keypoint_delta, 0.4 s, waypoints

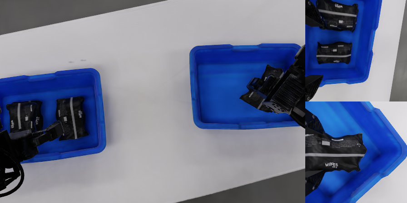R 307 996 308, 6 97 23, 80 9 -59, 66. L -266 901 197, 16 86 49, 95 -26 15, 91. Camera 1060, 0 96 28, 100 0 0

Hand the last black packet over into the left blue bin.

R523453494453478504443508524 L518503512538459505547507507
